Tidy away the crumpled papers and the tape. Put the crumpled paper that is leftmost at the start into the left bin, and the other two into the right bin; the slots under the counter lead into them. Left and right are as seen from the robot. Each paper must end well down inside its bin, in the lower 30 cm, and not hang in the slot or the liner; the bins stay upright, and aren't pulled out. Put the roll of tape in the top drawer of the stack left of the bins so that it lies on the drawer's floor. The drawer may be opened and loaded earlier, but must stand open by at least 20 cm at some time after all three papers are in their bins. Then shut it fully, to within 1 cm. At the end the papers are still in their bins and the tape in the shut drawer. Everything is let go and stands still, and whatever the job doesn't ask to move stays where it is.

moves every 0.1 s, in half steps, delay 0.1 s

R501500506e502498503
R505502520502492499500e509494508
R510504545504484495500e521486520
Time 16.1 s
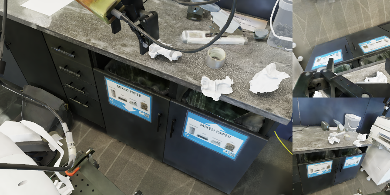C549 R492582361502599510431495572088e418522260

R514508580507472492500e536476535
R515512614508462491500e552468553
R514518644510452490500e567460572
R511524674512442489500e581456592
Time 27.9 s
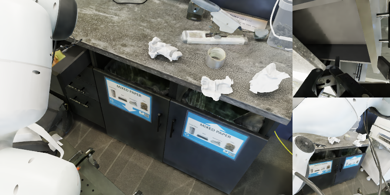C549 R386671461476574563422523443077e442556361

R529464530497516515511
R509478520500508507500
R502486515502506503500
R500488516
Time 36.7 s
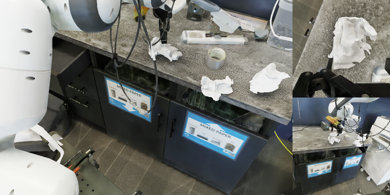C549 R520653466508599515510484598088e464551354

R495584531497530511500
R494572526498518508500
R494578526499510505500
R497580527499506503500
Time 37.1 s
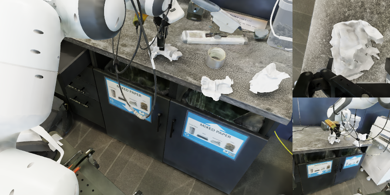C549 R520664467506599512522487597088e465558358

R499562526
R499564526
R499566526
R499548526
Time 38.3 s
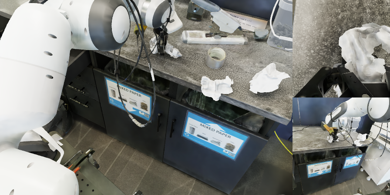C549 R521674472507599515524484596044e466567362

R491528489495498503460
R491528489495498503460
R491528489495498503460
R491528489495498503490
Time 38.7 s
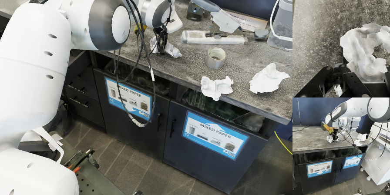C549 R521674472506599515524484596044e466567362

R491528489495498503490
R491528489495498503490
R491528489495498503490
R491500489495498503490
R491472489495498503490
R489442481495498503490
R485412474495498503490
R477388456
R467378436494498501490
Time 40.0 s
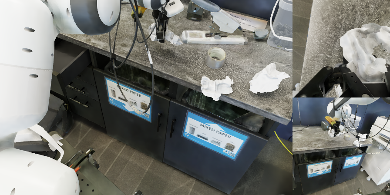C549 R518651466505599516525484595044e463551355

R477476444493496500490
R482492457492496498490
R487496466494494497490
R488492472495494496490
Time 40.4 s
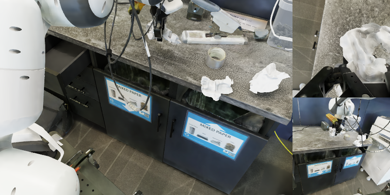C549 R516649462504599514525486596044e461545351

R490488478
R494488485
R498490492
R501496497
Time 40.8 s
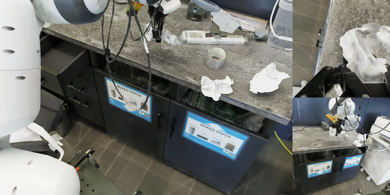C549 R514648459505599512524487596044e460543350

R504502502
R503504505
R504506507
R502504508
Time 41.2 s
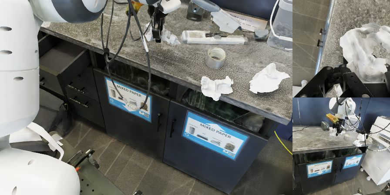C549 R514647458505599512523487596044e460542349

R502504508
R501504506
R501504506
R501504506
R501504506
R501504506
R501502506
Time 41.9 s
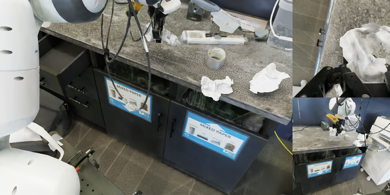C549 R515648459506599513523486596043e460543349

R501500506
R501498506
R500498504
hold
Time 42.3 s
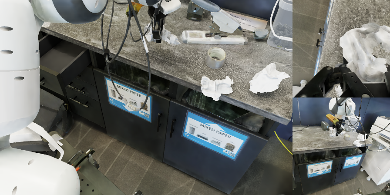C549 R515648459506599513523486596043e460543349

hold
hold
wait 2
R486500487504488495490
R472500475508472491490
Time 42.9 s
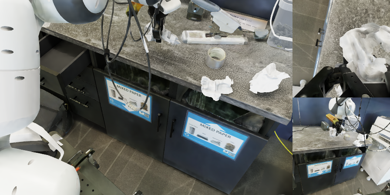C549 R515648460506599513522486597043e459542349

R456502461512460484490
R444500443511454482490
R437494430512452481490
R434490425513450483490
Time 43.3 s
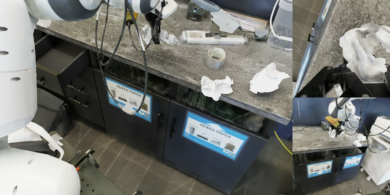C549 R510650459512597521500479598043e458539346

R435488420513450483490
R436488417512450481490
R437488419512450481490
R435488420512450481490
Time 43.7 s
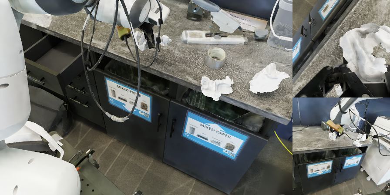C549 R503651452515594531474473593043e456532340

R436492421512450481490
R439492422514450480490
R441498426514450480490
R444502426513450479490
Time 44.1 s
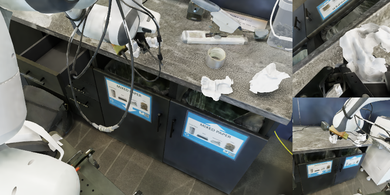C549 R495652446514590541450471581043e456528334

R446510430513450479490
R447516432512450477490
R450532437511450475490
R453546442512450472490
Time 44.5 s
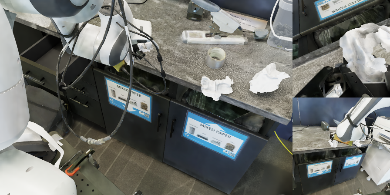C549 R487656439512586550428473564043e459528333

R461566456509458476490
R466584469508466477490
R472592479507470480490
R478596490505474481490
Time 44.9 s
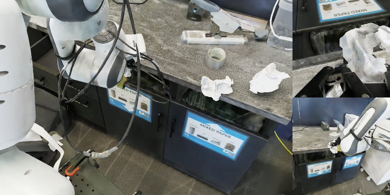C549 R482667434512582556415479549043e462533338

R484596496505478481490
R488596503505480481490
R493568508504486484490
R495570512504486484490
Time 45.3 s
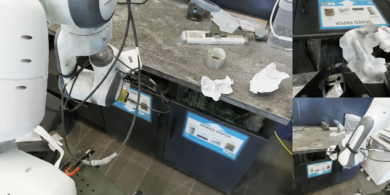C549 R479681433512581557410485540043e463543348

R498572513506486483490
R498582513505486481490
R499566510505490485490
R502568520507490484490
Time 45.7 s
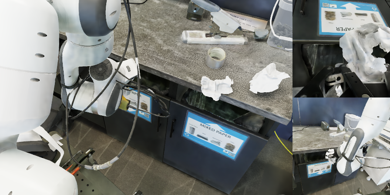C549 R478693434513580559406491534043e463554356

R508570530510490481490
R511574535511490480490
R519564556516494479490
R527552575519498482490
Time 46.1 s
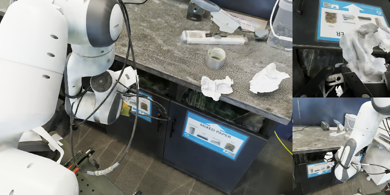C549 R479703437515577562404496529043e462566362

R532534579520500484490
R538516589521504485490
R541504592522506487490
R537498585521506488490
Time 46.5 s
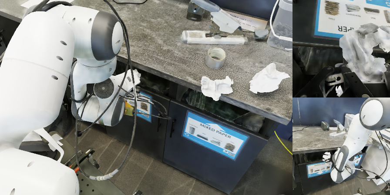C549 R483708448520570568404498529043e461578366

R537498587524504489490
R538502589525504488490
R534504575524504489490
R535510577525502488490
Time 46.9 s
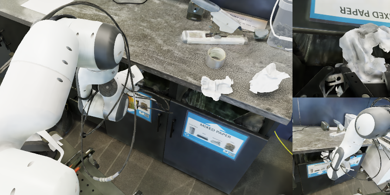C549 R488709461523563574405498531043e461588368

R536514583527502487490
R530512568522502490490
R530514568522502490490
R527514563520502491490
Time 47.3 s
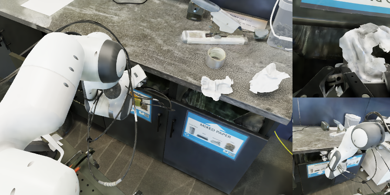C549 R492712470525556579405499531042e461599368

R529512562520502491490
R523510547517502493490
R521510541513502495490
R521510536510502494490
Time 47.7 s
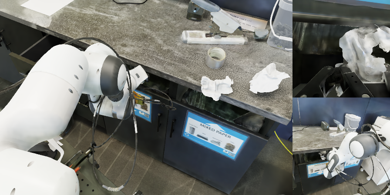C549 R494714477526549583405499530042e461610367

R520508535509502495490
R521506532509504495490
R519506528507504496490
R517506525507502496490
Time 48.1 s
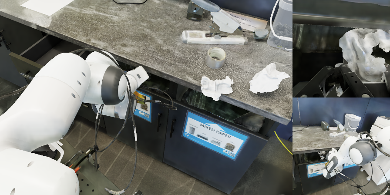C549 R495715481527546585405499531042e461617365

R517506525507502496490
R517506522506502494490
R517504518504502495490
R514502513
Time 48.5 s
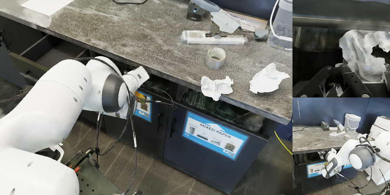C549 R496717483527544586405499530042e461622363

R511498507502502496540
R512498505501502497540
R512496505501502497540
R511496503501502497539
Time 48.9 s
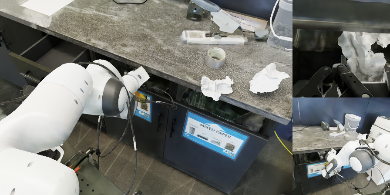C549 R496717484527543586405499530058e461624362

R510498501499502498529
R507500500499502498520
R502502499500502500511
hold
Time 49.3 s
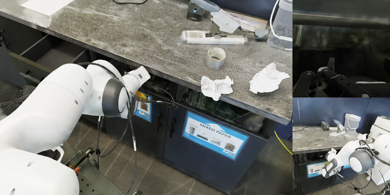C549 R498716484528542586405500531087e461625362

hold
R496500500
R496498500
R497498502
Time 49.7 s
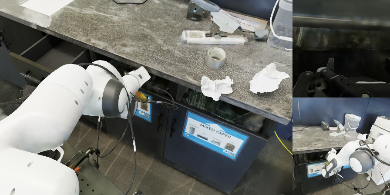C549 R498717484528542586405499532087e461625362

hold
hold
hold
hold
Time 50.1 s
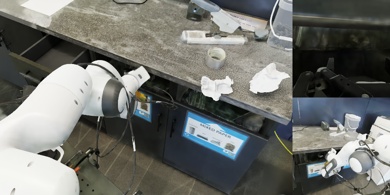C549 R497716484528542586405499532087e460624363

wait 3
R491488473492500502500
R481476447486500504500
R471464422481500507500
R472464431482500506500
R465458419479500508500
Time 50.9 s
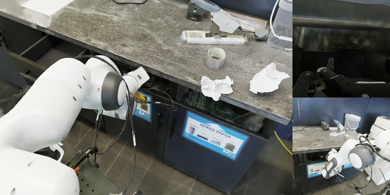C549 R496715479529546584405500532087e461616365

R458456407475498510500
R451454392472498512500
R456460408478498510500
R455452402476498511500
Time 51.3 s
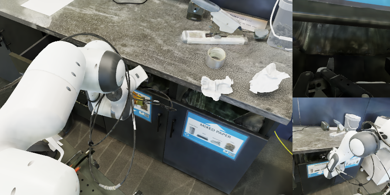C549 R494711470528554580405501532087e461602368

R454448397476498511500
R453444386475498512500
R458450407480498509500
R463436392478498510500
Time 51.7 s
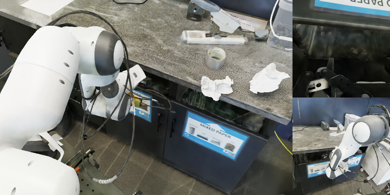C549 R491707460527561574406501533087e461587368

R467422376475498512500
R483400367471500514500
R496378366470502515500
R494398395476500514500
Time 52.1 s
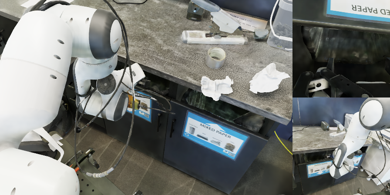C549 R492698448527568568407501536087e461571364

R504388407479502512500
R513382414481504511500
R525370419481508511500
R533358421482510513500
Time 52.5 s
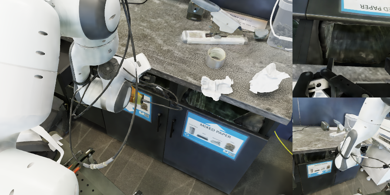C549 R498683440528574561408501540087e462551354

R537350423482510513500
R538350422482512513500
R543358419482512513500
R549366421484512512500
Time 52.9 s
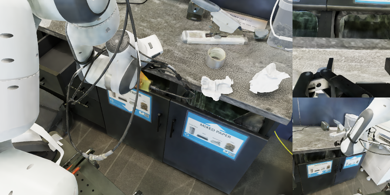C549 R509662434529580553412500547087e461534339

R562380420484514512500
R572392421484514512500
R572416428484512509500
R570434441486510508500
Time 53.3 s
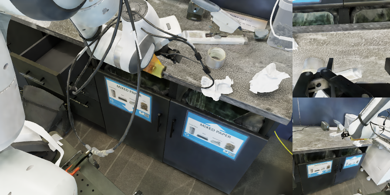C549 R522645425529585545417499556087e460524325

R570448453488508507500
R544468468491504505500
R550474471491504505500
R556478472491506505500
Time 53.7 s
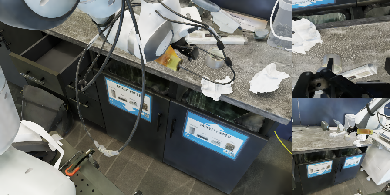C549 R533639420529587540420499560087e461521319

R568474470490508506500
R553478476491504505500
R558480476491506505500
R563482477491506505500
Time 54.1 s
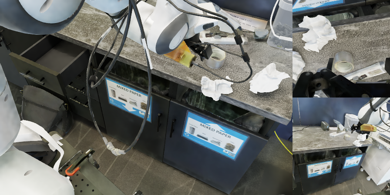C549 R542635417528589535423499564087e462521318

R571484475491508505500
R561490481493506504500
R555494484493504504500
R548496486493504504500
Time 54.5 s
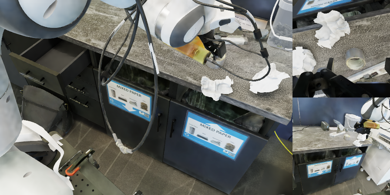C549 R552632414528591532427499568087e464522318

R543498487493504504500
R539498487493502504500
R532498488495502503500
R526500489495500503500
